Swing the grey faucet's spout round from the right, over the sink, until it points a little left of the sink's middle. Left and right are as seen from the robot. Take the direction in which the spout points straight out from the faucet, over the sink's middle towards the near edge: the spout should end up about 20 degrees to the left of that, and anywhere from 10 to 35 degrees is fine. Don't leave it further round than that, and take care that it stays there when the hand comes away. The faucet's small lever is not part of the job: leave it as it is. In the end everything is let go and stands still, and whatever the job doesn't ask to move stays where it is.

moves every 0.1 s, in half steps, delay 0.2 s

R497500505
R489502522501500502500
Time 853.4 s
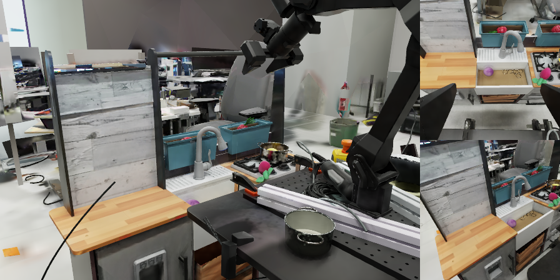C516 R530519481454565561581501559087

R475504545503500505500
R466510568505500505500
R457514586506500508500
R451524604508500508500
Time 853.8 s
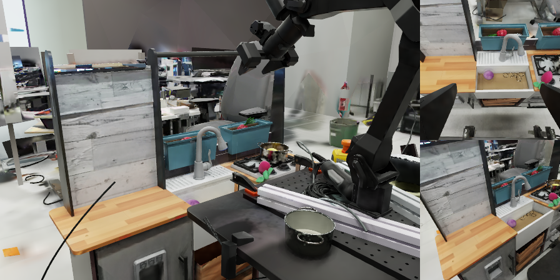C516 R526521489453563562581502559086

R450536618510500509500
R452548626512500509500
R456562634512500511500
R462576635512500511500
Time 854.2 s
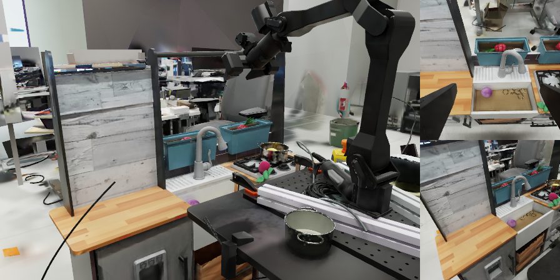C516 R516529511450556566581503559086

R471586631514500511500
R481598625514500509500
R490606613515500508500
R499612598515500508500
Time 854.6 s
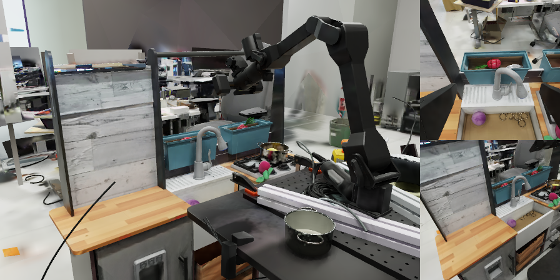C516 R510547537446547570580505559086

R507612584515498508500
R513608569513498507500
R516598553513500505500
R518588539511500505500
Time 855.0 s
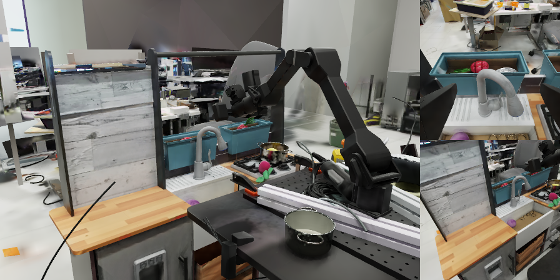C516 R511570554443537573580503560086

R516572528507500504500
R512552517505500503500
R510530511
R503510505
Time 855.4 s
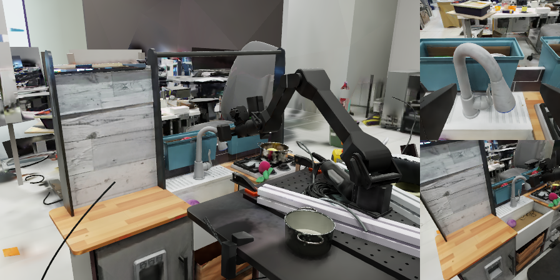C516 R514585560443532575580502560086

hold
hold
hold
hold
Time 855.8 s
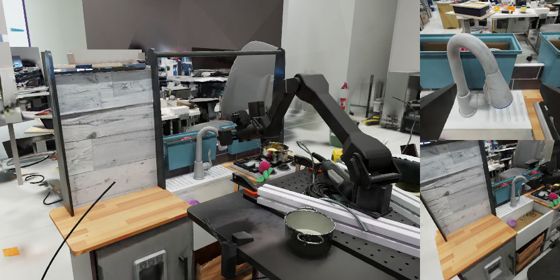C516 R514587560442531576580502560086

R492504508502500500476
R486508517504500501476
R481514518504500501487
R483514521504500501509
R486510515
R486508517
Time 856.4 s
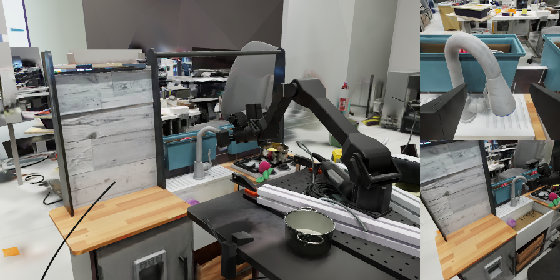C516 R511589564442529576579501561062

R483508519
R482508523
R484510523
R485508519
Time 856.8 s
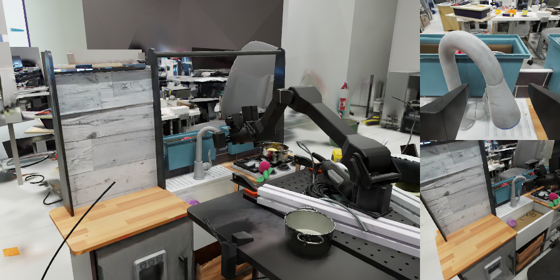C516 R508590568442528576579501561061

R482506514
R479506511
R473506500
R474504490
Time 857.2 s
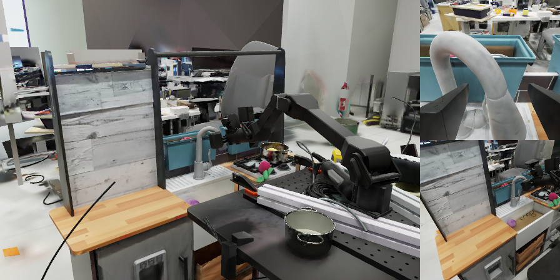C516 R505592571442528576579500561061

R482502490
R492502484
R496502474500502500500
R496504472
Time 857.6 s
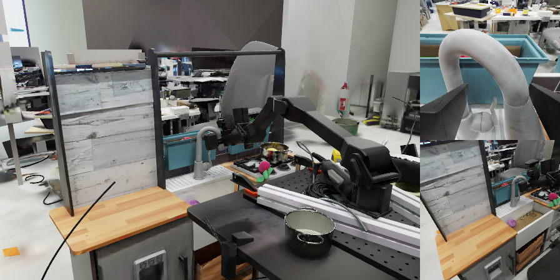C516 R502592569443529577580500560062

R496502474500504500500
R492504471
R490504473
R491502475498502500500
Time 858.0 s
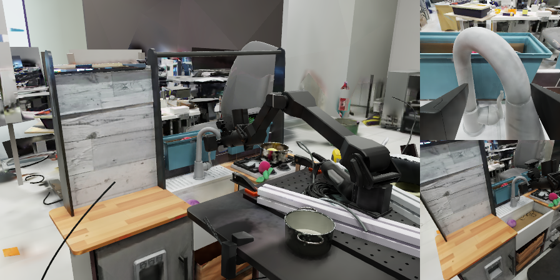C516 R501592564445528578582500558062

R488506473498504500500
R489502477
R489504477
R485502476500502500500
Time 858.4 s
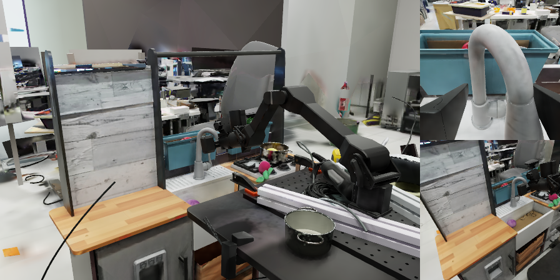C516 R499593559446529579583500556062

R489502479
R484502480500504502500
R484502480
R484502482500504500500
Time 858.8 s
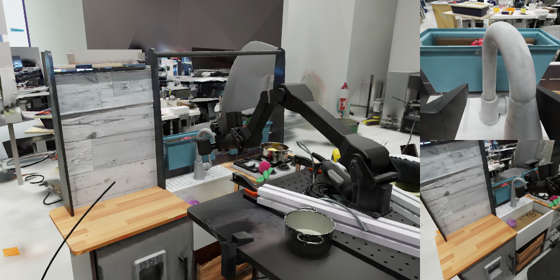C516 R496593555447529579583500556062

R485500484
R485502486500504500500
R485502486
R486500489
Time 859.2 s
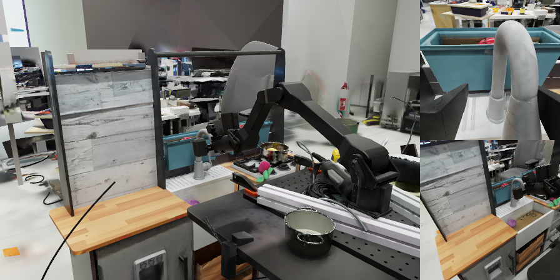C516 R493593552449529581584499554062

R488502491500502500500
R487502493
R487500493500502500500
R489500493
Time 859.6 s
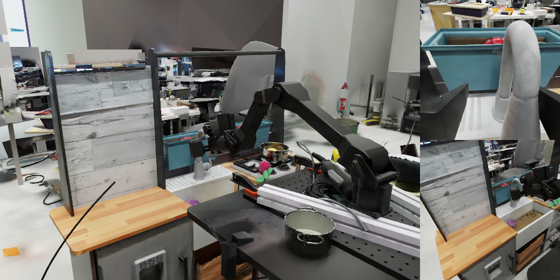C516 R491593550450528582585499553062

R491502494
R491500496500502500500
R494500499
R493500496
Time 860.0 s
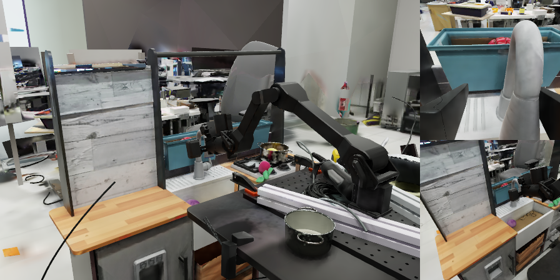C516 R489593549450529582585499552062

R493504496
R489502495
R491502496500502500500
R491500496
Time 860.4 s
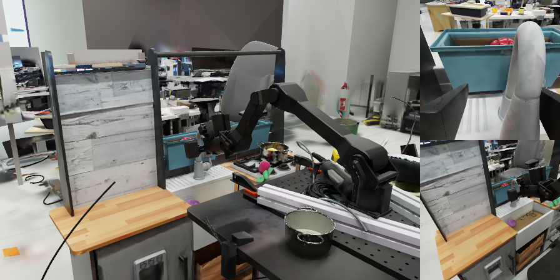C516 R487593548451528582586499552062

R492500498
R490500498
R490500498500502500500
R493502496
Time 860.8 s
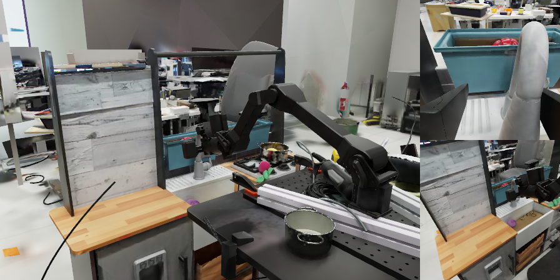C516 R485593547451528583586499551062

R497500497
hold
hold
hold
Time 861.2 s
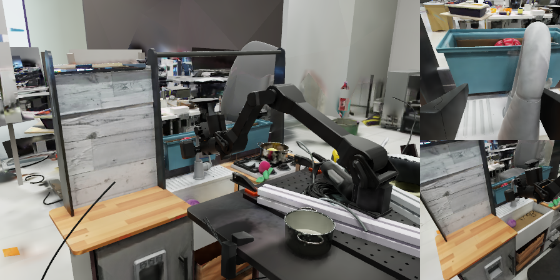C516 R485593547452529583587499550062

R512492494
R523484491
R532468470
R538454453
R539444439
R538436435
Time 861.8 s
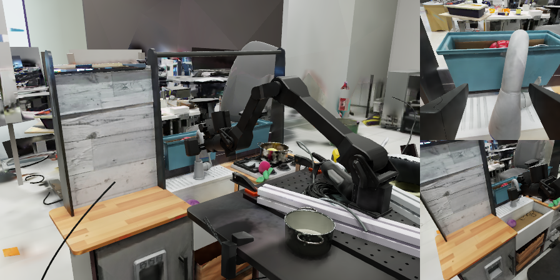C516 R491587542453529583587499550062

R529444447
R522458460
R511480480
R504496493
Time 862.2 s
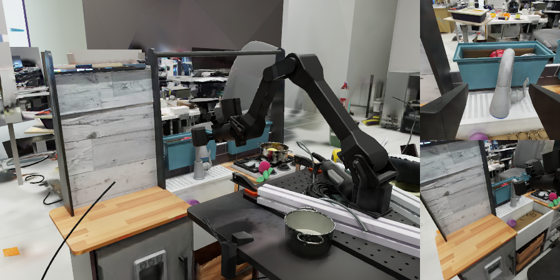C516 R496576531452528583586499550062

hold
hold
hold
hold
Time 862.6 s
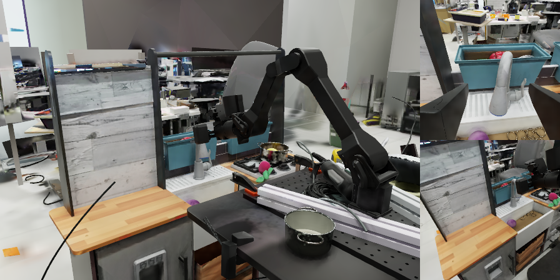C516 R497575531452528583587499550062

hold
hold
hold
hold
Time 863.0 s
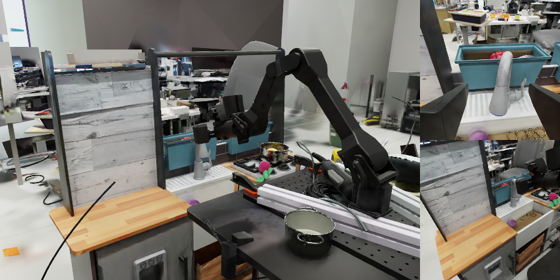C516 R497575531452528583587499550062

hold
hold
hold
hold
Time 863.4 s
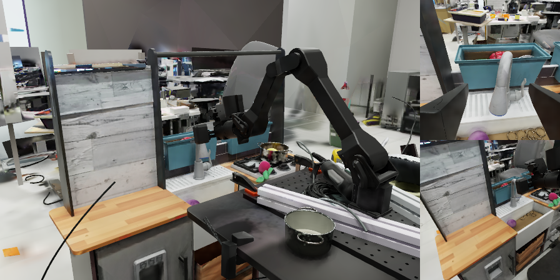C516 R497575531452528583587499550062

done
